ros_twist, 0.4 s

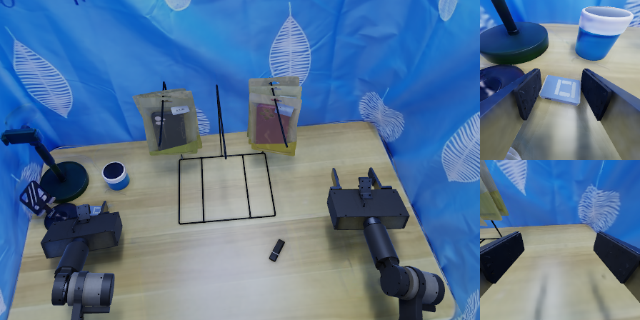R 575 -287 104, 97 0 -26, 0 -100 0, 85. L 533 379 19, 84 15 -52, 18 -98 1, 46. Camera 78 4 867, 58 -1 -81, -1 -100 0

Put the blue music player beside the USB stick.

right_twist: {linear: {x: 0.000, y: 0.000, z: 0.000}, angular: {x: 0.00, y: 0.00, z: 0.00}}
right_gripper: {position: 0.086}
left_twist: {linear: {x: -0.017, y: 0.005, z: 0.053}, angular: {x: 0.00, y: 0.00, z: 0.00}}
left_gripper: {position: 0.039}
